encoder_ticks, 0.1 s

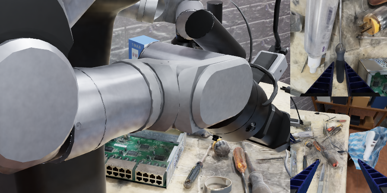R joints 48 -21 13 -143 -6 30 -89, 248 -226 177, 81 11 -57, 16 -99 4, 103. L joints -46 21 -46 -65 41 75 107, 384 101 12, 5 -7 -100, -86 -51 0, 28. Camera -301 -571 544, 57 70 -42, 78 -63 0
2589,1805,2198,420,1980,2391,1041,103,1522,2287,1520,1312,2515,2900,3261,28

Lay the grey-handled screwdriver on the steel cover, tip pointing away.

2589,1805,2198,420,1980,2391,1041,103,1526,2288,1519,1305,2513,2901,3256,4
